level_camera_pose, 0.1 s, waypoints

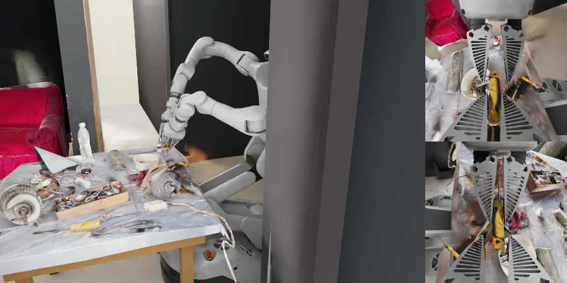R -238 670 1812, -19 86 -47, -93 -30 -18, 50. L -229 664 1758, -36 77 53, 93 31 18, 24. Base. Camera 800, 0 34 94, 100 0 0
R441668703481586453407470482050 L443666690464577553593531518024 B500500500

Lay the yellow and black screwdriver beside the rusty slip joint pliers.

R441668703481586452406469482052 L443666690465576554594530518000
